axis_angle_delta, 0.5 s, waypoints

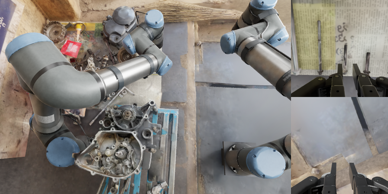R 559 -335 122, 0 0 -100, -89 45 0, 22. L 533 38 46, 0 -4 -100, 100 5 0, 18. Camera 44 44 989, 25 4 -97, 5 -100 -3

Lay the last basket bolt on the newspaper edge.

right position: 0.0 0.0 0.0; gripper: 2.2
left position: 2.7 11.1 9.3; rotation: 0.01 0.03 1.00 36.2; gripper: 1.8
